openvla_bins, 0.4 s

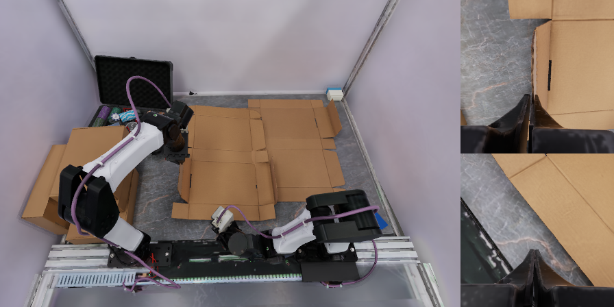R -54 254 823, -74 -27 62, 60 -67 43, 0. L -173 24 843, -3 23 97, 100 -1 4, 1. Camera 866, 1 -54 -84

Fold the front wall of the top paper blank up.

97 110 147 128 129 128 0 127 132 133 128 128 128 0
